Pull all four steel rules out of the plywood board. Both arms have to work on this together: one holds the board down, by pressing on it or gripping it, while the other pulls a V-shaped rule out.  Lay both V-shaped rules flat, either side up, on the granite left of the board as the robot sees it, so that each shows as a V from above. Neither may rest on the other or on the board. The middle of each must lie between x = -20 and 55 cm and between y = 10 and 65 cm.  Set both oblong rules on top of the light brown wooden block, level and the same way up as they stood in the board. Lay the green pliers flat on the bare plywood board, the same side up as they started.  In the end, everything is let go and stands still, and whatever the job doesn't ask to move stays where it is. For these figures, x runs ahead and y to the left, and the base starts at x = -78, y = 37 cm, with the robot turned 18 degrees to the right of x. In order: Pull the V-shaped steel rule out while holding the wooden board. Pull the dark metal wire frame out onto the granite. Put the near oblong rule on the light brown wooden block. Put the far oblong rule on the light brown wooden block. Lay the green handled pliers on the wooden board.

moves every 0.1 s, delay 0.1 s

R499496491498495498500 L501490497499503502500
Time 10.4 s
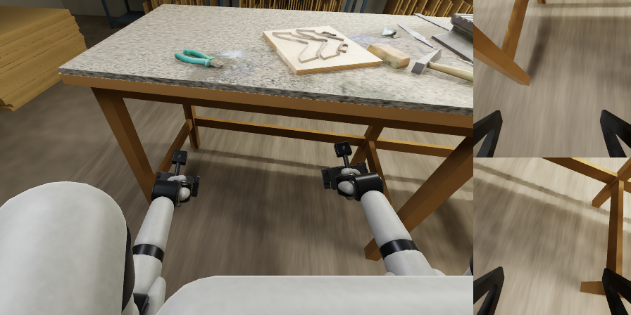C547 R591659380514566573597477502089e580606263 L452666377492571570599516495089e459607263

R498493481495490496500 L501477495498506503500
R498489465491483492500 L502460491496512506500
R498491452487479489500 L502451487494515507500
R498489447486477487500 L502446486494517509500
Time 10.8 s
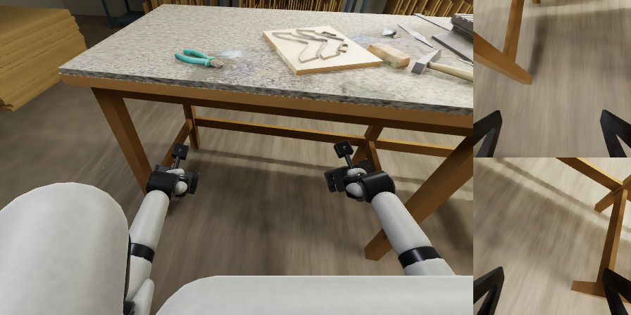C547 R590653373508570571593470519089e589603257 L454656374495574567597521485089e452605261

R499487448486477487500 L502448485493517509500
R497484452486476488500 L503444488494517509500
R497483455486476488500 L503443490494516509500
R496479461486476488500 L505443492494516509500
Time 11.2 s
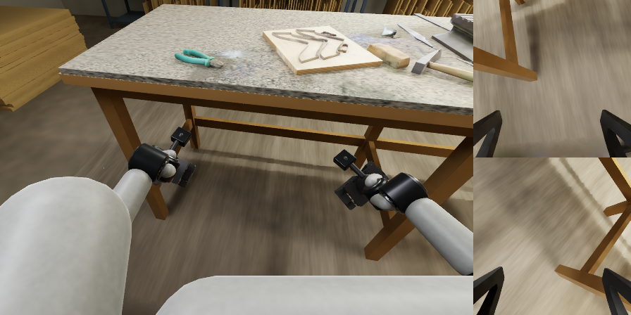C547 R588645356500580560575461553089e608590248 L455635368501580560588528461089e436594261

R496475466487477488500 L506443493494517508500
R497468474488476488500 L506442496494517509500
R497462481489476488500 L505442497494516510500
R497456490491475488500e519419522 L508440499495516509500
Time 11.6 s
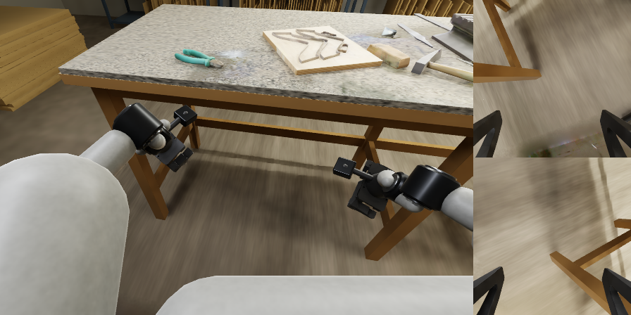C547 R585633343496590543543463583089e622564250 L459613365505587550571532437089e423571269

R495454493491474489500e509414522 L508438501495515508500
R497449497492474489500 L511440501495515508500e494421515
R498443503494474489500 L513441502496514508500e501424511
R496443504495474490500 L516443501497514508500
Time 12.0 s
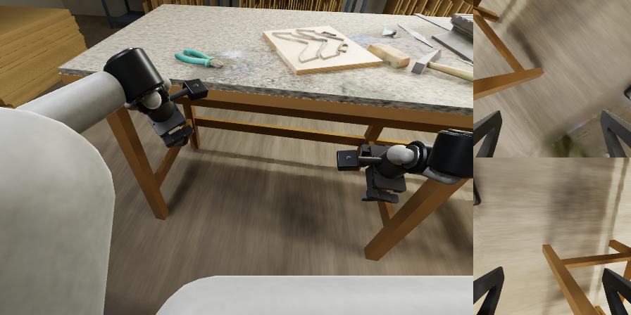C547 R582618340494595530510471595089e626539255 L464595364506591541554531422089e420548275

R495447501495474491500 L522445501497514507500
R495451499495474492500 L529454498496513506489
R497450500496475492500 L536458497497513506489
R497454498495475493500 L543463495497514505482
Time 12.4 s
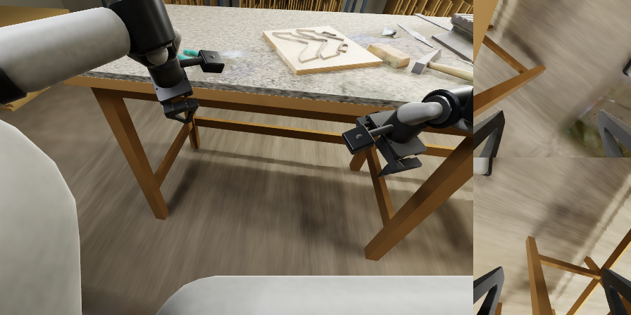C547 R578597341494597521469478593089e624524254 L473578363504594533536530412081e425528279

R496457498495475494500 L545467493496514505489
R493457496496474495489 L549471492495516506482
R489455495496474497489 L553473490493519507489
R485451491496473497460 L555474489492522507482
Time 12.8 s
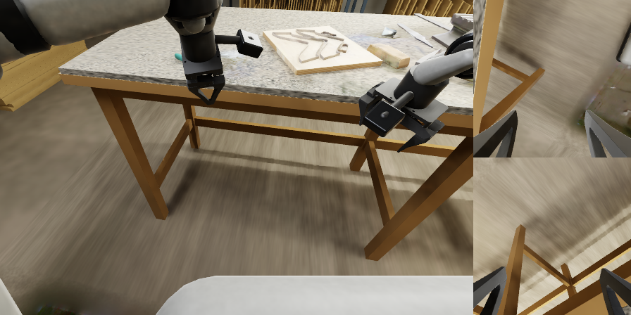C547 R575577339496599512432489572078e623520255 L493566359503597523512523403053e436516285

R481448489497473497464 L554474489491524507489
R478454486497472498460e495503515 L551477489491522505482
R479460487497473498462e488484513 L550480489491519503488e536478508
R486475490498473496468 L538490491491518502490e528483505
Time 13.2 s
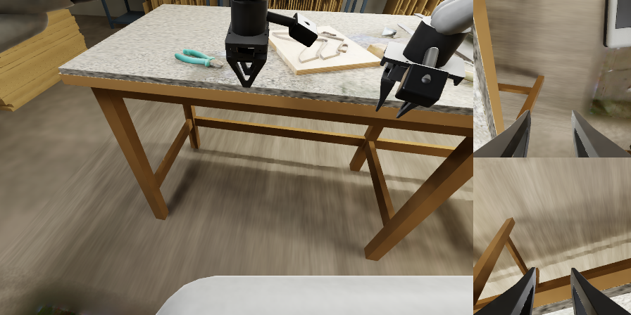C547 R569563334496600504411494546022e622522259 L510559355501599512484512402033e446509289

R489482497501472496486 L526498493492518502500
R495496500499477497500 L511506496493513502500
R498501502500483497500 L502511497494509501500e506497500
R499498504501492498500 L500507498497505501500e504494497
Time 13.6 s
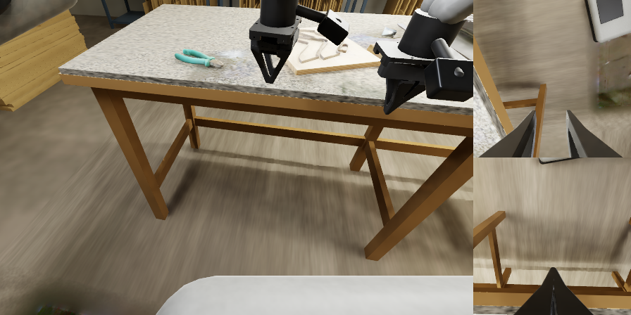C547 R566560331498600499401498511000e616514263 L519559353500600500462500407027e454505291

R500499502
L503494501
L501496501
L501497502
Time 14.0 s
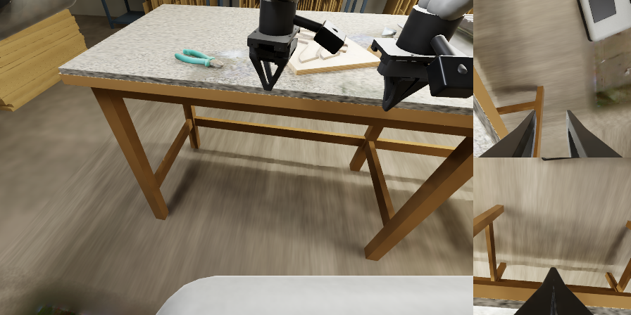C547 R565560332499600500400499509000e615513264 L519561352499600498461498408027e454505291

L501497501
L500498501
hold
hold
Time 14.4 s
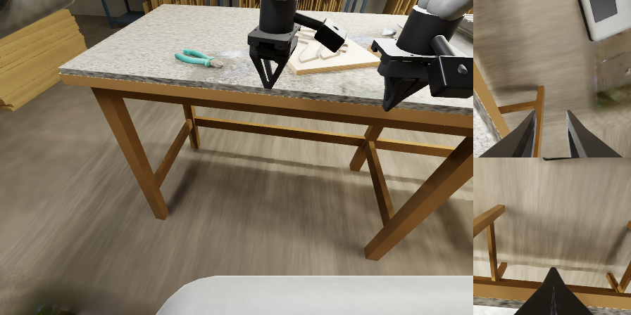C547 R566560332499600500400499509000e615513265 L519560353500600499461499408027e454505291

hold
B505500498
B510499497
B515499496
B518499497
B519498496
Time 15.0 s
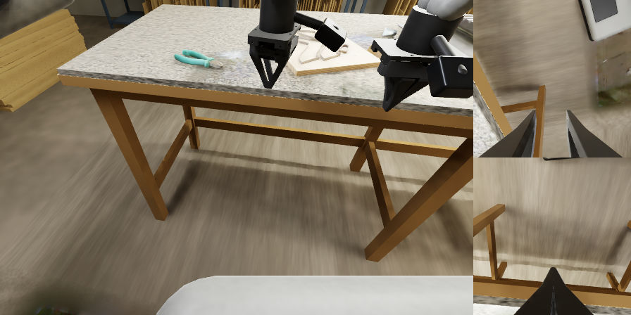C546 R562556334499600500400499510000e610509266 L516556355500600499460499408027e450501294

B519498496
B519498496
B519498496
B519498496
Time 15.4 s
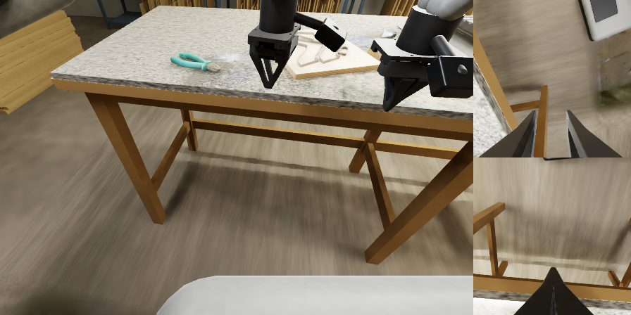C546 R562559335499600500400499509000e612512267 L516559356500600499461499408027e451504294

B519497496
B519497496
B519497496
B519498496
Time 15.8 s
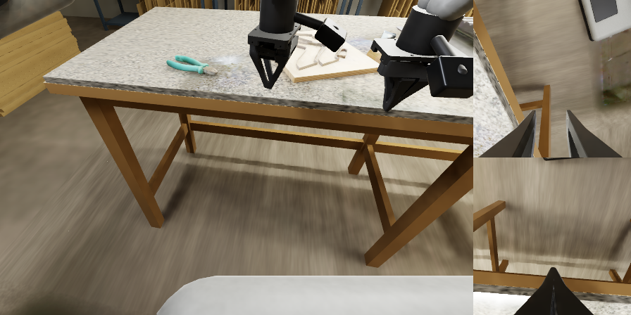C546 R562556337499600500400499508000e611509269 L515556358500600499461499408027e450501295

B519498496
B519498496
B519498496
B519497496
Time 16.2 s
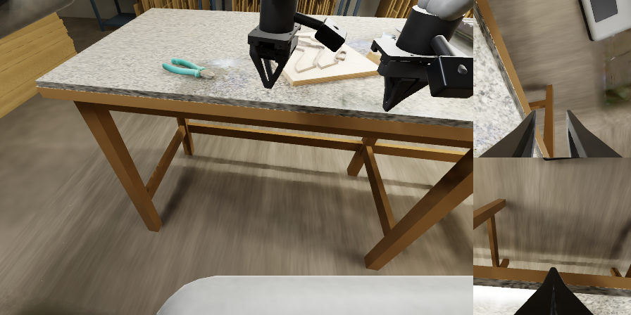C545 R564556336499600500400499509000e613510268 L518556357500600499460499408027e453501296

B519497495
B519497495
B519498496
B519498496
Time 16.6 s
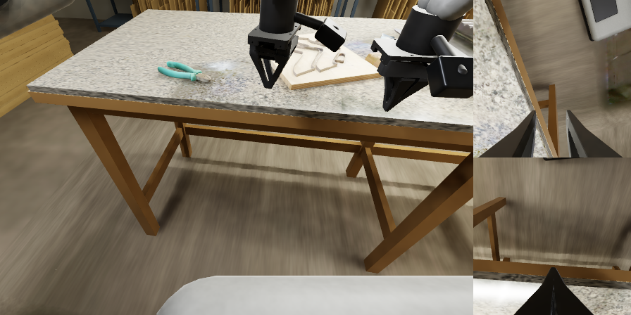C546 R563557335499600500400499509000e612510267 L517557356500600499460499408027e452502294

B519498496
B519498496
B519498496
B519497496
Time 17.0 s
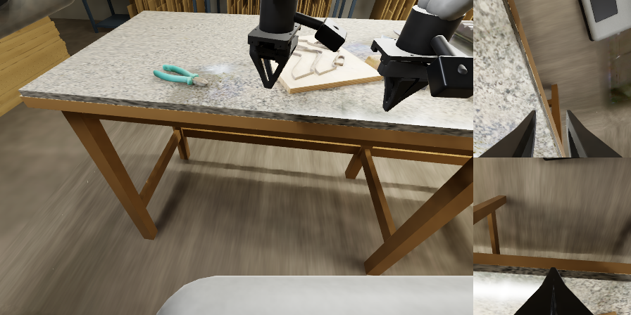C546 R562557333499600500400499509000e611511266 L516557354500600499461499408027e451502292

B519497496
B519497496
B519498496
B519498496
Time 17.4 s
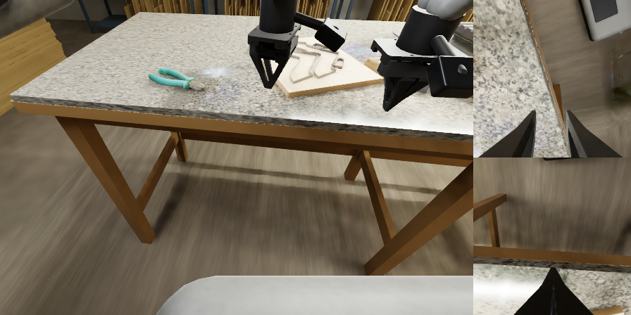C546 R563558334499600500400499508000e613512267 L517558355500600499461499408027e452503293

B519498496
B519498496
B519498496
B519498495
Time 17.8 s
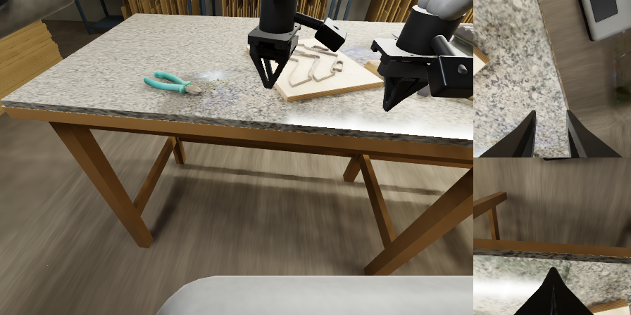C546 R563558336499600500400499509000e613511268 L517558357500600499460499408027e452503295

B519497496
B519497496
B519497496
B519498496
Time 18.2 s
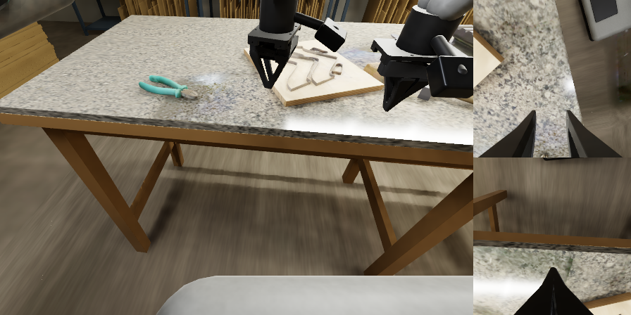C546 R563557335499600500400499509000e611510267 L516557357500600499460499408027e451502295

B519498496
B518498495
B519498496
B519497496
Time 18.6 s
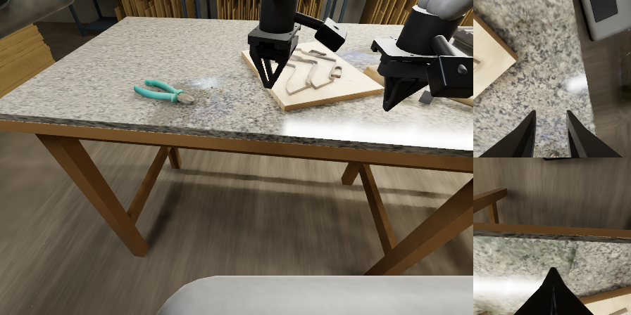C547 R564558333499600500400499509000e612511265 L517558354500600499460499408027e452503293

B519497496
B519497496
B519498495
B519498496
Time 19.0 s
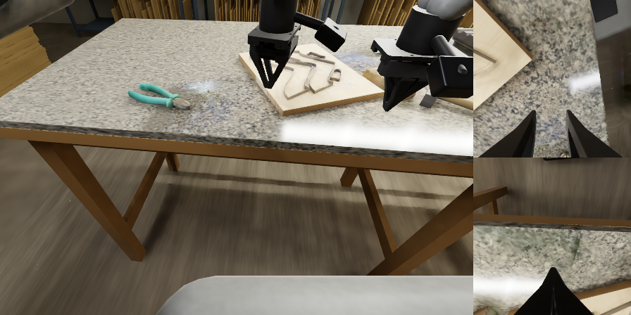C546 R563556334499600500400499509000e612510267 L516556356500600499461499408027e451501294

B519498496
B519498496
B519498496
B519498496
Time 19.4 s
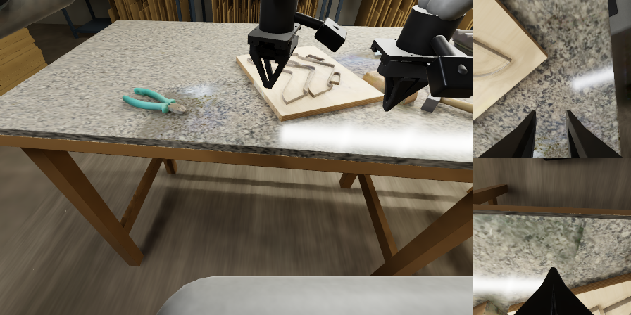C546 R561560333499600500400499509000e610513266 L515560354500600499461499408027e450505292

B519498495
B519497495
B519497496
B519497496
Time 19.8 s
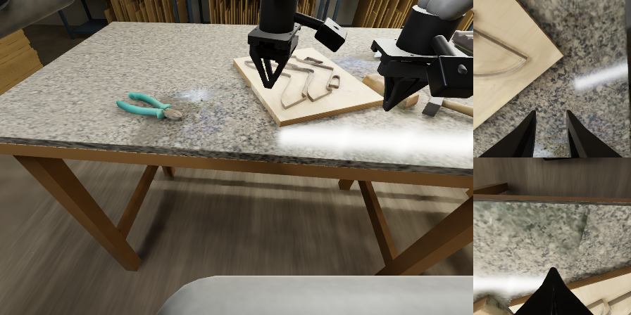C546 R560558334499600500400499509000e609511266 L514558355500600499460499408027e449502293

B519498496
B519498496
B519498496
B519498496
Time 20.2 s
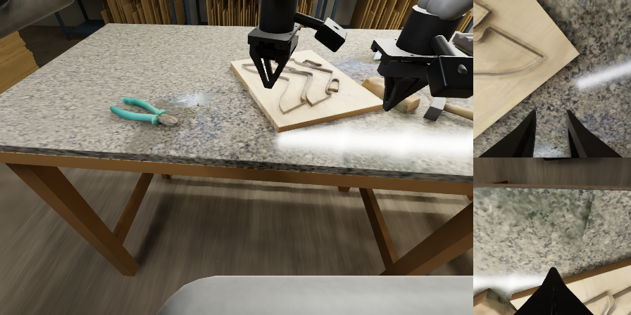C546 R562556335499600500400499509000e611510267 L516556356500600499460499408027e451501294

B519498496
B519498496
B519498496
B519497496
